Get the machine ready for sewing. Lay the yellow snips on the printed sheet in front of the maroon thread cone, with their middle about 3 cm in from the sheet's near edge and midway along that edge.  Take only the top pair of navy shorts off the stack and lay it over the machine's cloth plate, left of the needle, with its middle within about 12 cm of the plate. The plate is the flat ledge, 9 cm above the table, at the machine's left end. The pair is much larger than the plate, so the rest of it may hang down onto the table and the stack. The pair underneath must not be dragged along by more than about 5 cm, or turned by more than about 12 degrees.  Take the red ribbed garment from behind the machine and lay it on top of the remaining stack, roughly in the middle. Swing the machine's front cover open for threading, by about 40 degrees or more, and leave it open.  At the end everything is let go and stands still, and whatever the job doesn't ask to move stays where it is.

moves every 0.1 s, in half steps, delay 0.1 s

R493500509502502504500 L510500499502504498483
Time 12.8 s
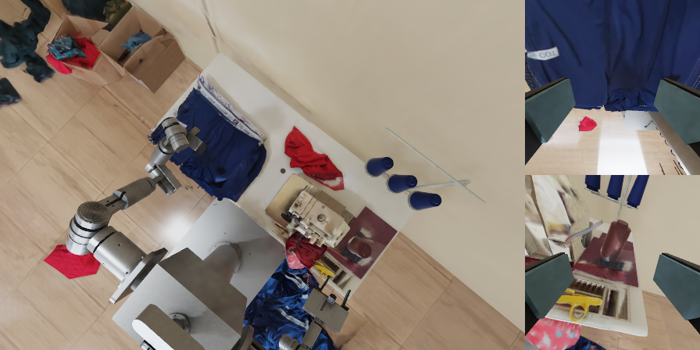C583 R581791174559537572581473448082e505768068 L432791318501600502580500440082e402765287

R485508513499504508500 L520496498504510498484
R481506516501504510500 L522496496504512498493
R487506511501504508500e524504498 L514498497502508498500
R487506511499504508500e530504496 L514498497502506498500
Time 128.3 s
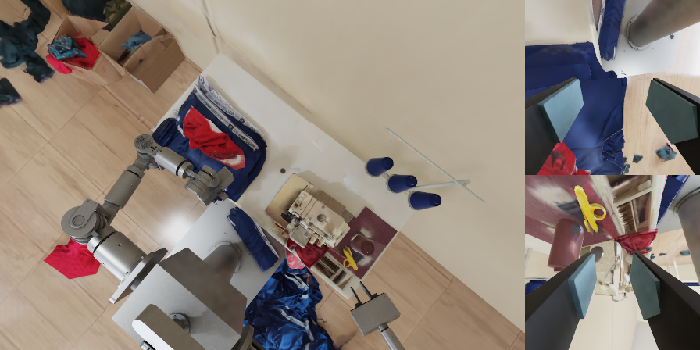C583 R597791172465564568411499455034e578754080 L457801263496597478431482430065e403739303

L504504470496504502500
L506506470496502504500
L504506472
L504504472498502502500
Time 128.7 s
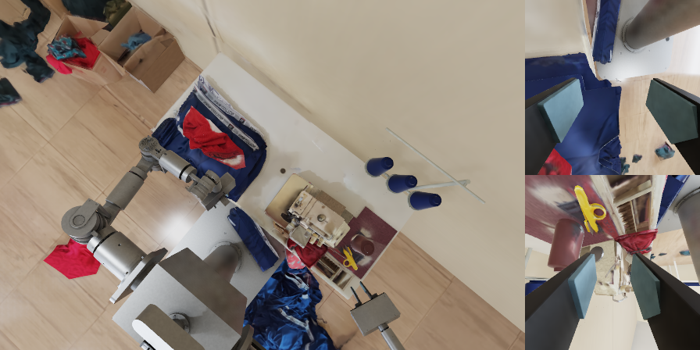C583 R597791172465564568411499455034e578754080 L458802256494597476431479431065e407740301

L504504476
L500506476500502500500
L496508474500504500500
L496508472
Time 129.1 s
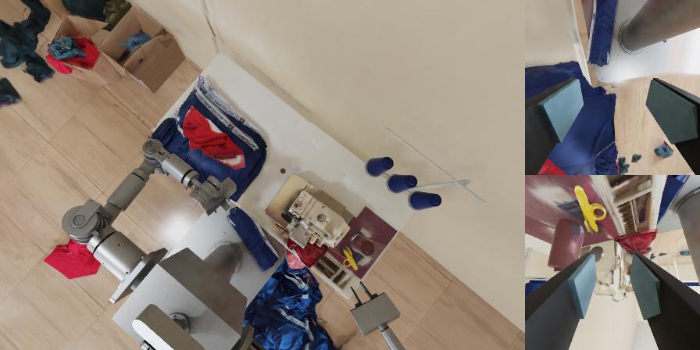C583 R597791172465564568411499455034e578754080 L458803252493597476429478433065e409741299

L496510472
L496510474498504500500
L496510474
L496508472
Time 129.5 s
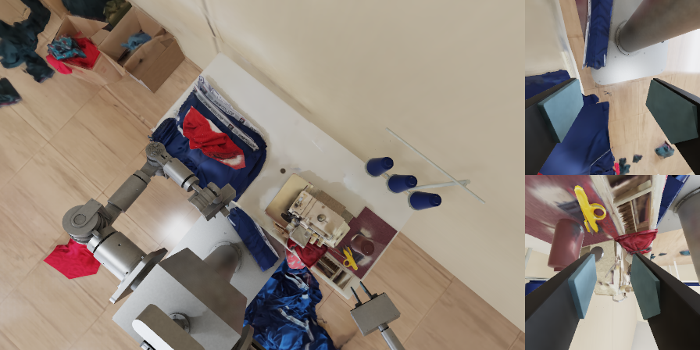C583 R597791172465564568411499455034e578754080 L458805246492597475428478434065e410743297

L496508476500502498500
L494508477
L492510475500502500500e504504494
L492512475
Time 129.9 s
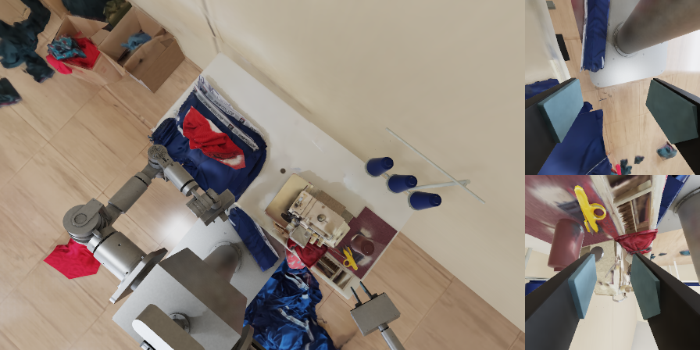C583 R597791172465564568411499455034e578754080 L456808240493597475427478435065e411746295

L492512477500504500500
L492512475
L492510473498502500500
L492510473498502498500
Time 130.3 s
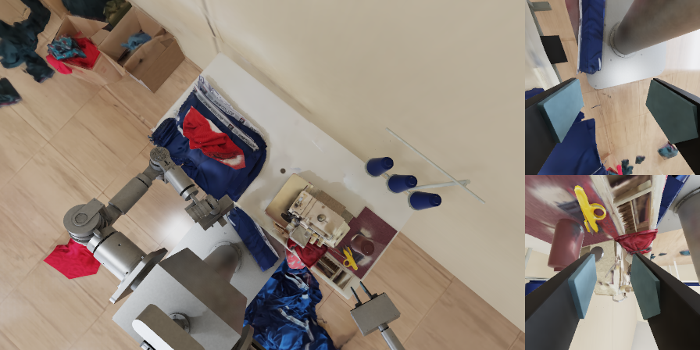C583 R597791172465564568411499455034e578754080 L455810236492597476426478437065e412747294

L492510477
L493514481500502500500
L495518482500504500500
L494520479
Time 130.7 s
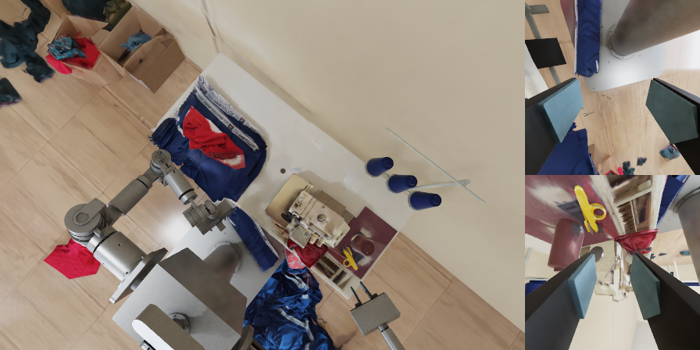C583 R597791172465564568411499455034e578754080 L453812232493597476424479438065e412750292

L494520477500502498500
L494520479
L494520479500502498500
L494520479
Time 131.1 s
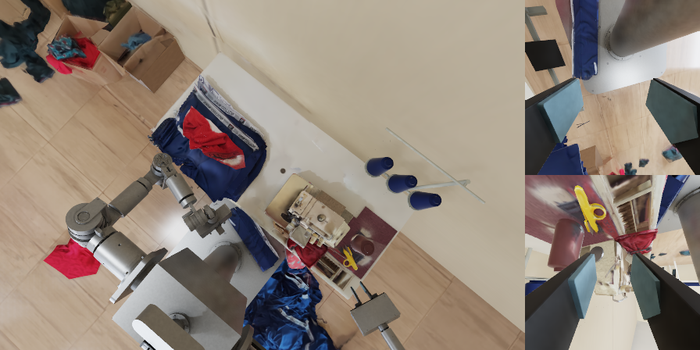C583 R597791172465564568411499455034e578754080 L452817228494597476423480439065e412753289

L495514486500502498500
L497516490500500496500e487524487
L499524490502500494500e481530484
L499526488501500492500
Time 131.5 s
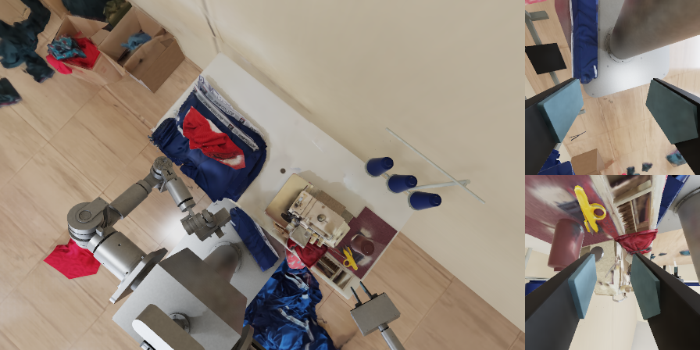C583 R597791172465564568411499455034e578754080 L452821225497597477422483440065e411757287

L499526490503498492500
L497528492503498492500
L497528490503498492500
L497520494
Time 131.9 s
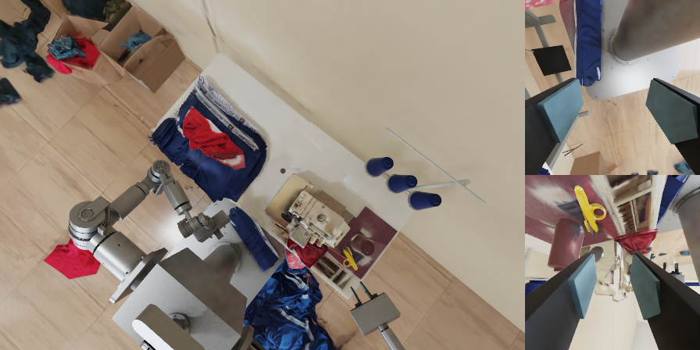C583 R597791172465564568411499455034e578754080 L452826223503598479421489439065e407762284

L498518494500500496500
L502524498502500494500
L500528498502498494500
L500528498502498494500e473524484
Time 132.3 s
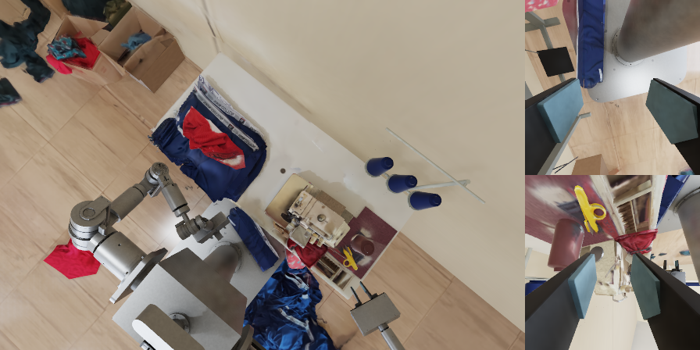C583 R597791172465564568411499455034e578754080 L452831222507598481421494439065e404765283

L500530498502498494500e473524482
L500530494500498494500
L500520498500500496500
L500520498502500494500
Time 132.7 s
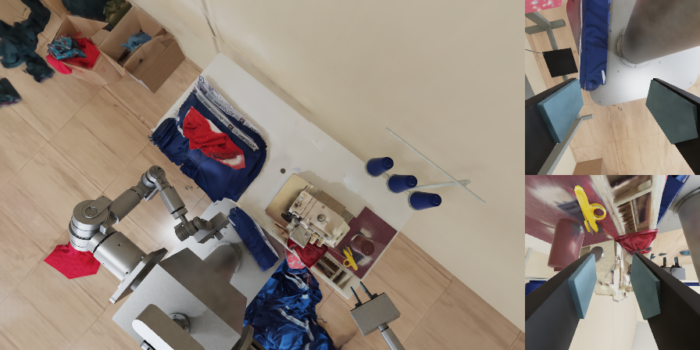C583 R597791172465564568411499455034e578754080 L452837222512598482422498438065e399769280

L502526498503498492500
L498528498502498494500
L500528500502498494500
L500526498502498494500
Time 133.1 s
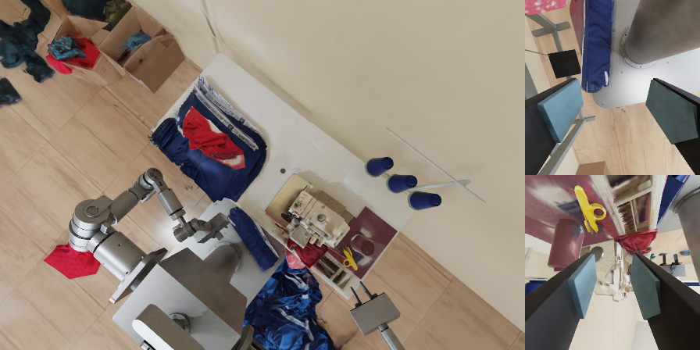C583 R597791172465564568411499455034e578754080 L453843222518597485422504437065e395771278

L498524498
L500522498502498496500
L502512498
L498512498500500498500
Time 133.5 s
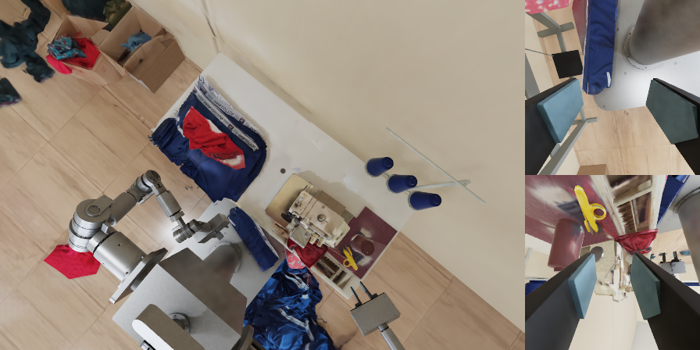C583 R597791172465564568411499455034e578754080 L453847222520597487423507437065e393773276

L500514500500500496500
L500516500
L500514498502498496500
L502512498
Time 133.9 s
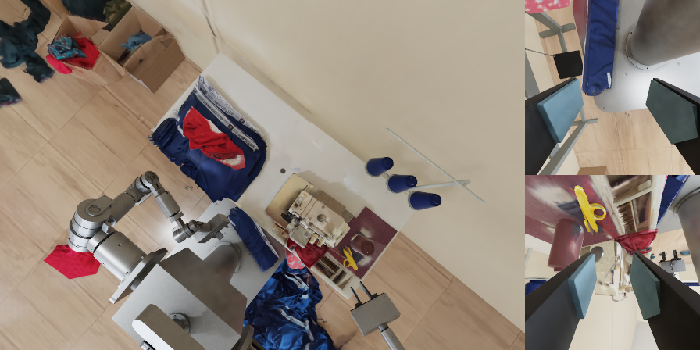C583 R597791172465564568411499455034e578754080 L453850222524596488423510436065e391774275

L500512498
L500510500500500498500
L500510500
L500510500500500498500
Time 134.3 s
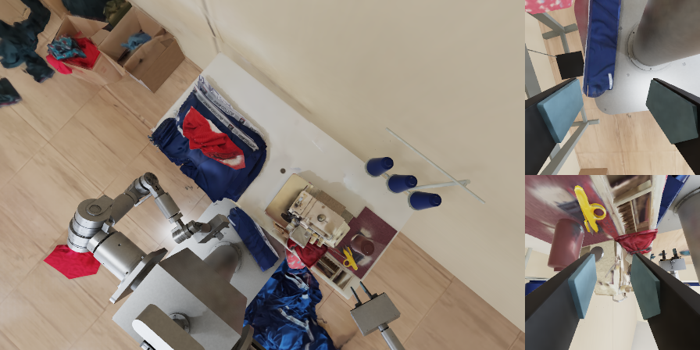C583 R597791172465564568411499455034e578754080 L453852222525596488424511436065e390775274

L500508498500498496500
L500506498
L500506500
L500506500
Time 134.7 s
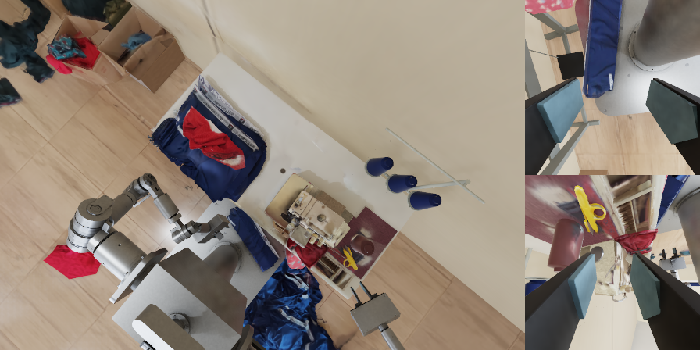C583 R597791172465564568411499455034e578754080 L454853221526596488424513436065e389776274

L500504500502500498500
L500504500
L500504498
L500506500
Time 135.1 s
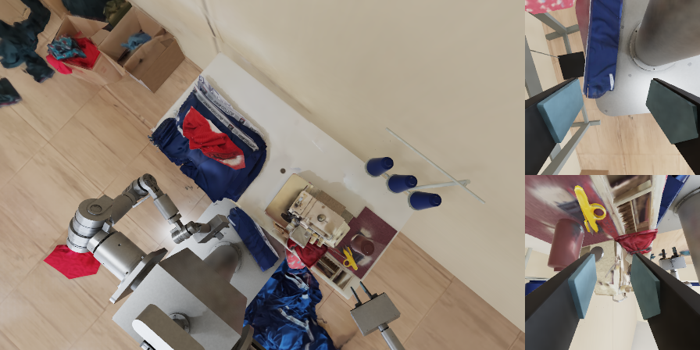C583 R597791172465564568411499455034e578754080 L453854221527596489424514436065e388776273

L502506498
L502504500500500498500
L500504500
L500504498
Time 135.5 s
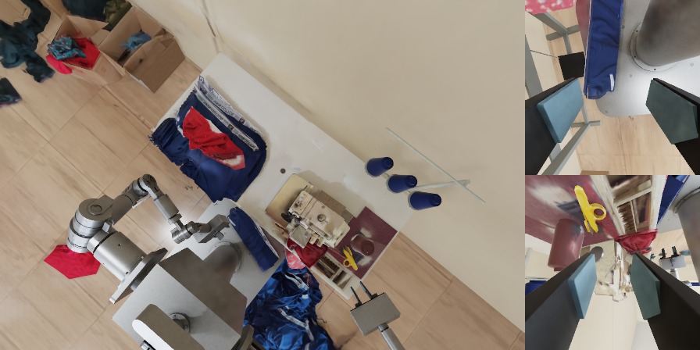C583 R597791172465564568411499455034e578754080 L454855221528595489424515436065e388776273

L500504498500498498500
L500504500
hold
hold
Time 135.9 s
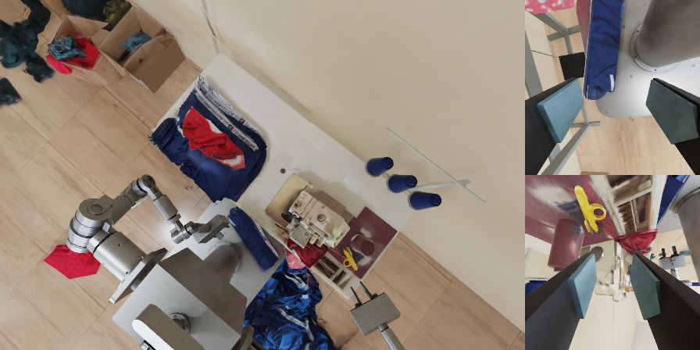C583 R597791172465564568411499455034e578754080 L454856221529595489425515436065e387777272

hold
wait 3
L500504502504508498478
L500510506506514498478
L497518510510524499491
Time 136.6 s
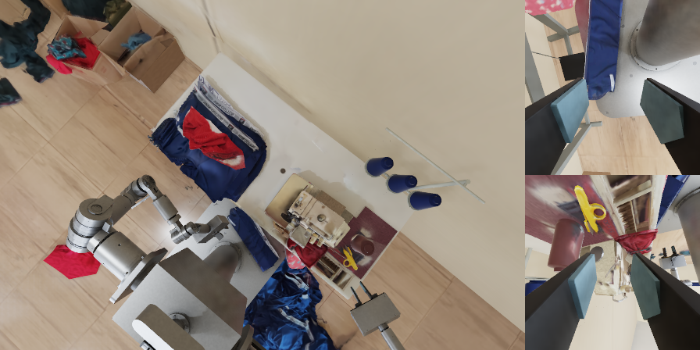C583 R597791172465564568411499455034e578754080 L453857221529595490423517439050e387776273

L497522514514532497500
L497522516514534495500
L497522516514532495500
L495524516514532497500
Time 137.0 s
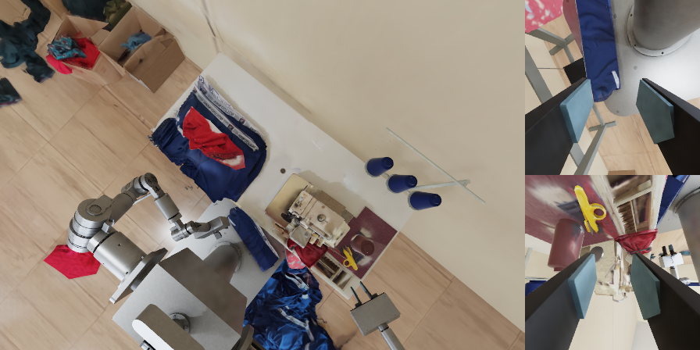C583 R597791172465564568411499455034e578754080 L453861224529595492412524460045e390775275

L495524514514534497500e521488514
L497522516514534495500
L499522518514534495500
L497522514514534497500
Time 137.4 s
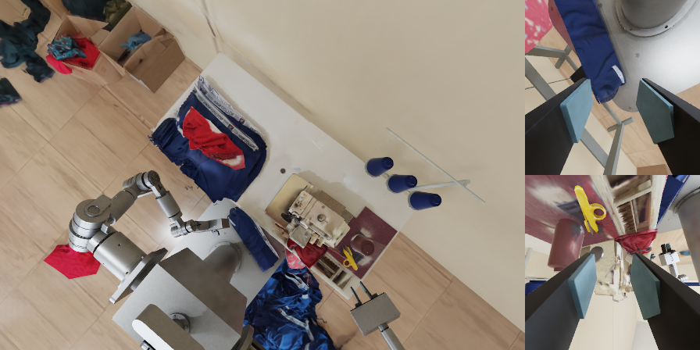C583 R597791172465564568411499455034e578754080 L452866227530595494405529486045e393773277

L497522514514532497500
L499522516514532495500
L499522516514534495500
L499524514514534497500e522490506
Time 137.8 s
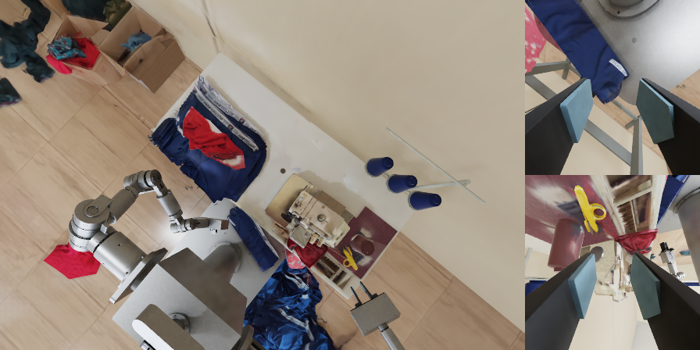C583 R597791172465564568411499455034e578754080 L451871230532595497406532513045e395772278

L501524514514534497500e524492504
L503522516514530497500
L501522516514524497500
L501520512512520499500
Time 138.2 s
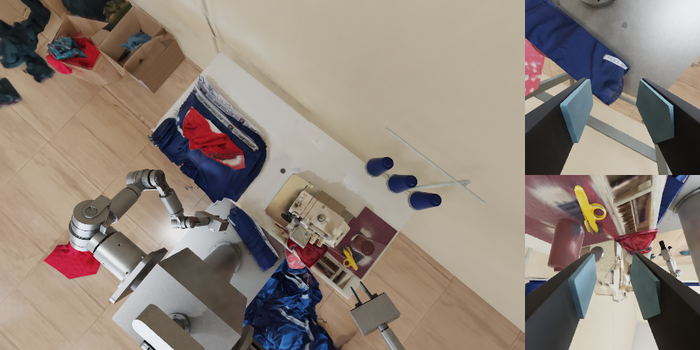C583 R597791172465564568411499455034e578754080 L451876233534594499413531537045e399771278

L501522514510520501500
L503522514512522499500
L503522516512520499500
L503522512512520499500
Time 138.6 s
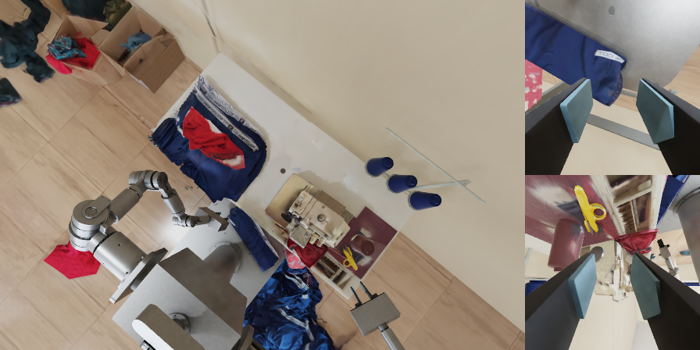C583 R597791172465564568411499455034e578754080 L451881236534594502420528553045e401771276

L503518512512518499500
L503516510510516501500
L503514508508514501500
L503514508506514498500
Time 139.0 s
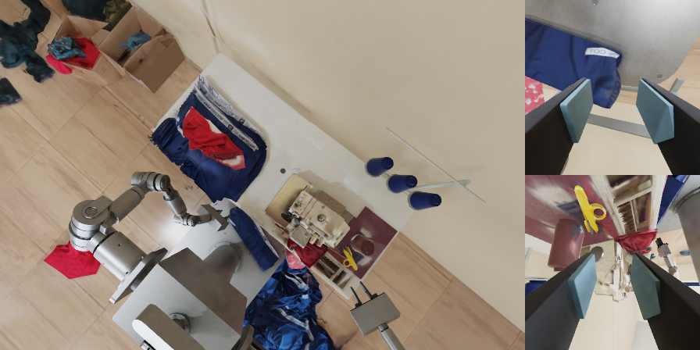C583 R597791172465564568411499455034e578754080 L451885239535594505428523565045e404772274

L501514508506512498500
L501512508506510500500e515498491
L502510504506510500500e517498491
L503508506506510498500
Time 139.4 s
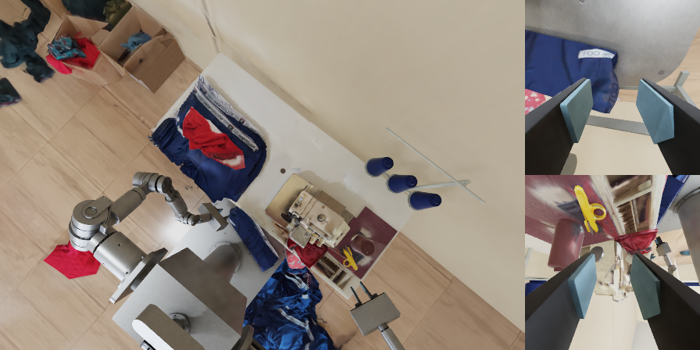C583 R597791172465564568411499455034e578754080 L451888240535593506434521572045e405772273

L503508506506508500500
L502506504504506500500
L502506502502506498500
L502506504504506500500
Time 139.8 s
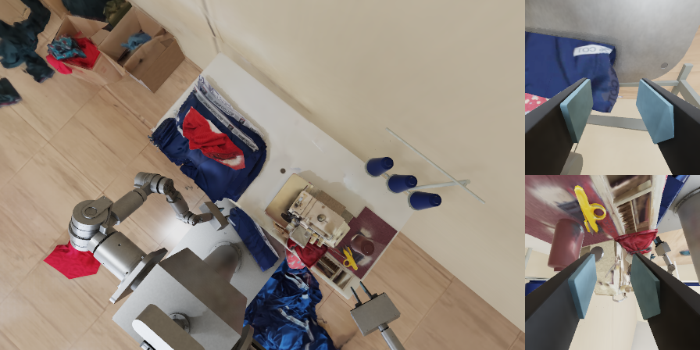C583 R597791172465564568411499455034e578754080 L453889241537593507438518576045e407772271

L500506504504506500500
L502504502502506500500
L502504504502504500500
L502504504502504500500
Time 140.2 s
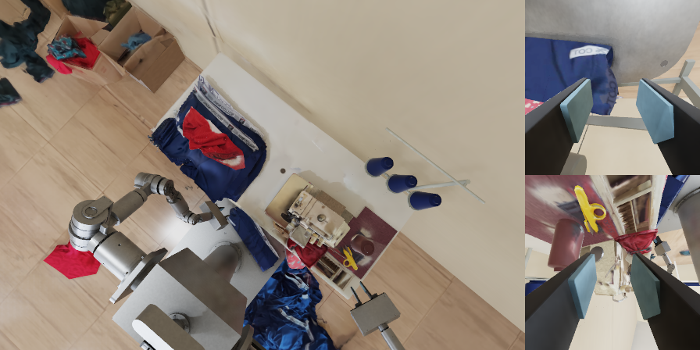C583 R597791172465564568411499455034e578754080 L452891242537593508441517579045e407772271

L502504504502504500500
L500504502504504500500
L500504502
L502504502502504500500
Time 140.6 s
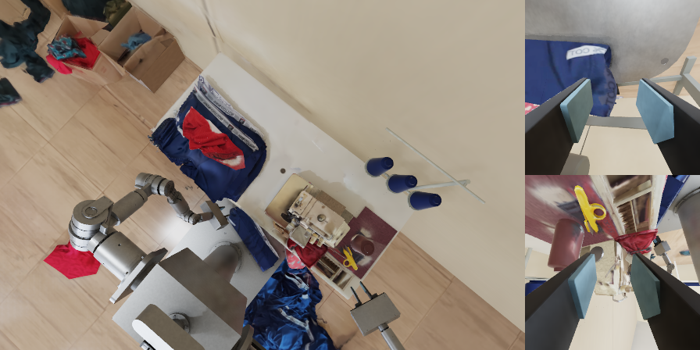C583 R597791172465564568411499455034e578754080 L453892243536593508443515581045e407773270

L502504504502504498500
L500504502502504498500
L500504500502504500500
L502504502502504500500
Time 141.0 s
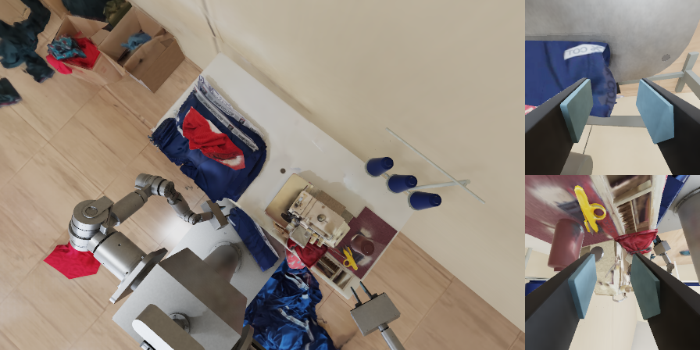C583 R597791172465564568411499455034e578754080 L453892244538592509446514583045e407773269

L500504502502504500500
hold
hold
hold
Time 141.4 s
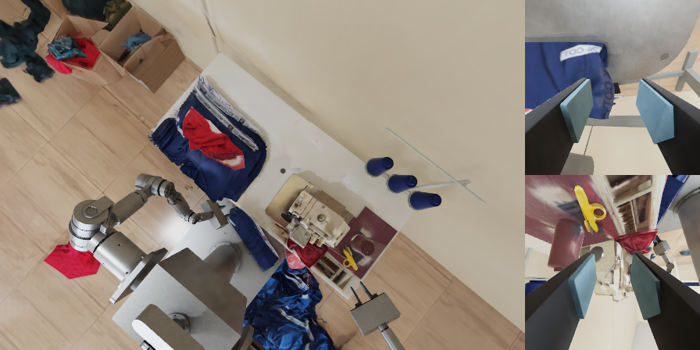C583 R597791172465564568411499455034e578754080 L453893244537592509447513584045e407773268

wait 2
L504504500503502492491
L506508502507504487491
L504512502510504481500
L508512503510504479500
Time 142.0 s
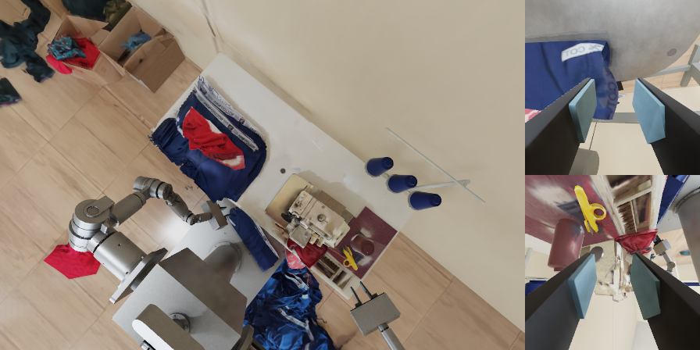C583 R597791172465564568411499455034e578754080 L455894244547588512452514587036e403776265

L502512500508504481500
L500506500505502488500
L500506500503500492500
L506508500503502490500
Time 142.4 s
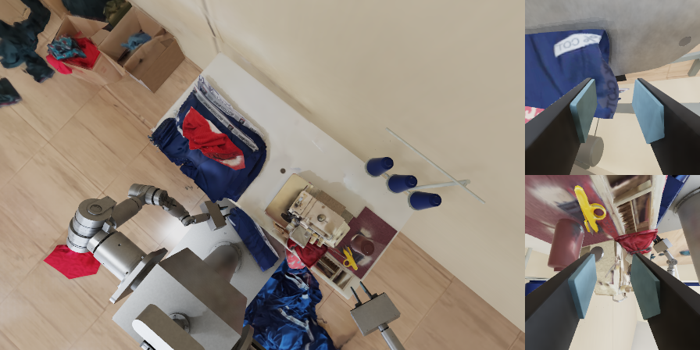C583 R597791172465564568411499455034e578754080 L455896245555582514454515588036e399780260

L504508500505502490500
L504506500505502492500
L502504498
L502504500
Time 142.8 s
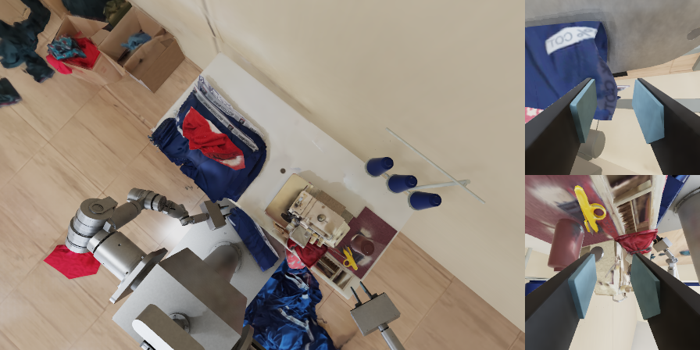C583 R597791172465564568411499455034e578754080 L456897245560578516456515589036e397782255

L504506502
L506504502
L504504500
L502504500
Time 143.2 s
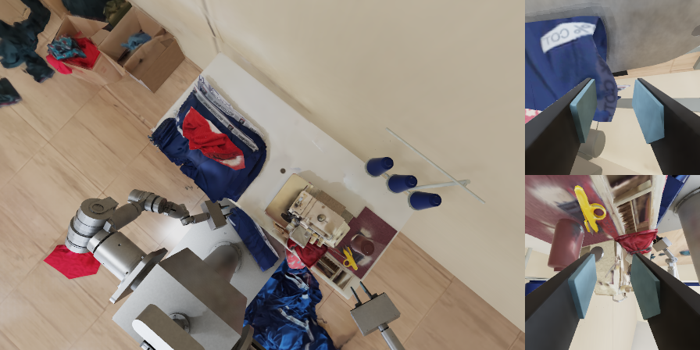C583 R597791172465564568411499455034e578754080 L457898246561578517456515589036e398782253

L502504500
hold
L504502500
L504504500
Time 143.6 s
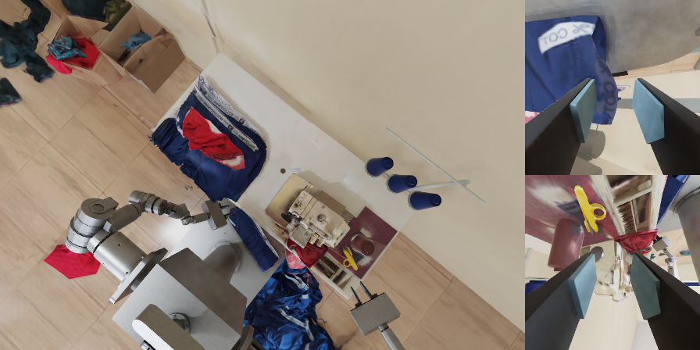C583 R597791172465564568411499455034e578754080 L458899246561578517456515589036e398783251

L504504500
L502504500
L502502500
L504502500
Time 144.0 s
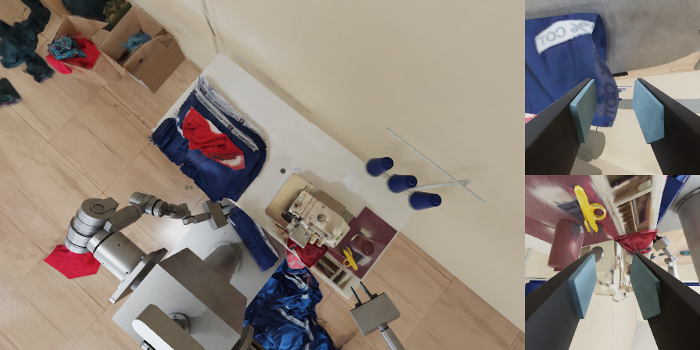C583 R597791172465564568411499455034e578754080 L458899246561578517456515589036e398783250

L504504502
L502504500
hold
hold
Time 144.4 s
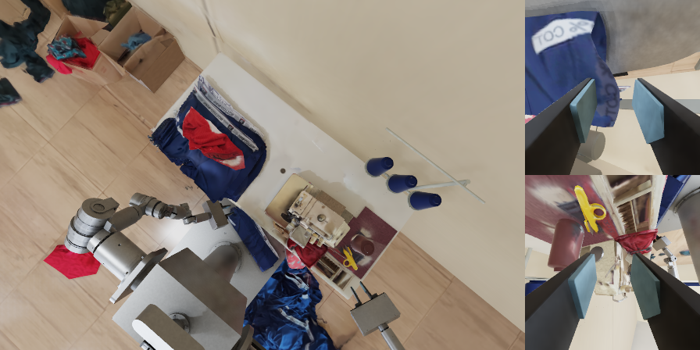C583 R597791172465564568411499455034e578754080 L459900246561578517456515589036e399783248

hold
hold
L502500502
L502502502
L504502502
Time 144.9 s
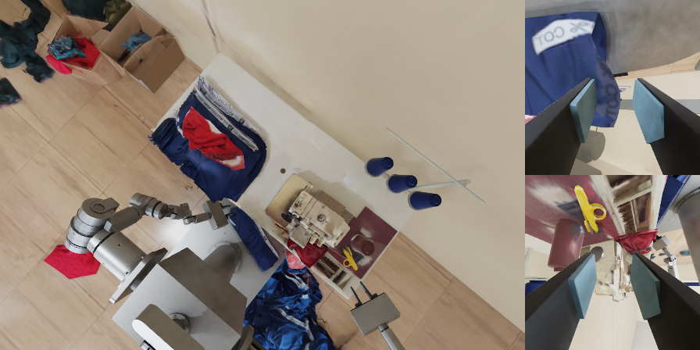C583 R597791172465564568411499455034e578754080 L459900246561578517456515589036e399783248

L504502502
L504504502
L502504500
L502502500
